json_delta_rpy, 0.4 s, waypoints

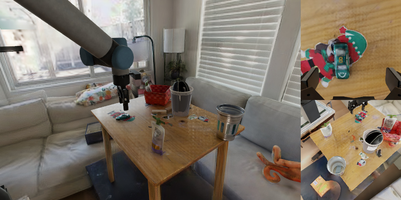R 536 143 79, 0 0 -100, -38 -92 0, 85. Camera 138 -461 398, 64 67 -38, 72 -70 -2

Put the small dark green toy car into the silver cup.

{"arm": {"position": {"x": 4.9, "y": 21.9, "z": -29.0}, "rotation": {"roll": 0.0, "pitch": 0.0, "yaw": 1.5}}}
